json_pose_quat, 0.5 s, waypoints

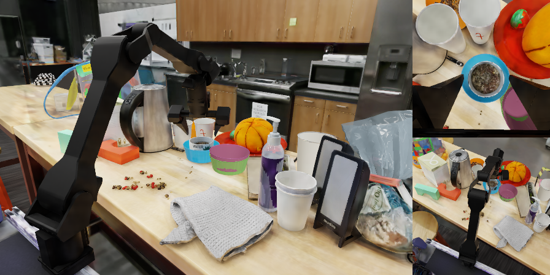R 501 78 88, 36 17 -92, 42 -91 0, 86. Camera -166 -405 357, 78 54 -33, 57 -82 0
{"arm": {"position": [0.501, 0.078, 0.088], "rotation": [0.044, -0.956, -0.208, -0.200], "gripper": 0.086}}

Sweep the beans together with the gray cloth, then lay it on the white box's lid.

{"arm": {"position": [0.501, 0.078, 0.103], "rotation": [0.044, -0.956, -0.208, -0.201]}}
